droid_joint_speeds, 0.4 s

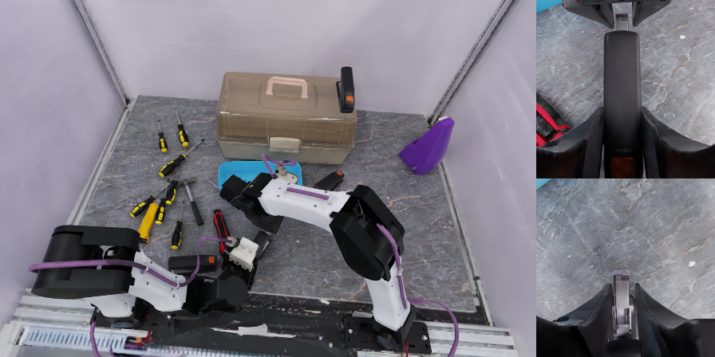R joints 56 118 87 -57 32 81, 259 -14 52, 45 -27 -85, -43 -90 5, 22. L joints -84 91 16 43 -54 -26, 158 33 48, 86 -40 -32, -43 -90 -1, 29. Camera -127 -19 854, 55 3 -83, 7 -100 1

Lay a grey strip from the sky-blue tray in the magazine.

[-0.05, -0.05, 0.23, -0.24, 0.00, -0.06, 0.76, 0.00, 0.00, 0.00, 0.00, 0.00, 0.00, 1.00]
